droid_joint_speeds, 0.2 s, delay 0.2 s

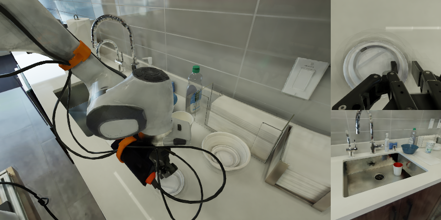R joints -24 13 -7 -138 4 150 -26, 427 -250 20, -1 1 -100, 11 99 1, 28. Camera 237 -467 497, 58 54 -62, 66 -75 -4

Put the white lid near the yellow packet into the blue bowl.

[0.00, 0.00, 0.00, 0.00, 0.00, 0.00, 0.00, 0.69]
